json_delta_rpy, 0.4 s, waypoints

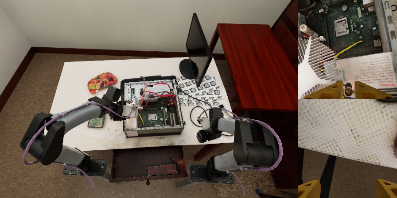R 200 -323 99, 8 0 -100, 36 -93 3, 53. L 271 112 213, 23 -50 -84, -96 4 -28, 7. Camera -110 -12 1003, 52 3 -85, 5 -100 0

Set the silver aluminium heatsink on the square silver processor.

{"right": {"position": {"x": 46.5, "y": -50.5, "z": 4.0}, "rotation": {"roll": 1.4, "pitch": 1.0, "yaw": 4.7}, "grip": 0.58}, "left": {"position": {"x": 5.3, "y": -46.6, "z": 6.6}, "rotation": {"roll": -2.4, "pitch": -7.7, "yaw": 4.3}, "grip": 0.00}}
